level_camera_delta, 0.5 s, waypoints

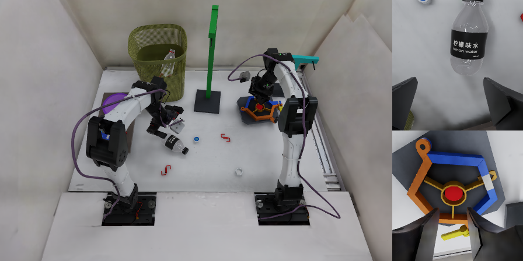R 309 841 658, -25 96 8, 30 -1 96, 39. L -121 830 493, 42 90 -12, -50 12 -86, 89. Camera 943, 0 87 50, 100 0 0

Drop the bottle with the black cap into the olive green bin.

R500500500500500500499 L499525477489507508500
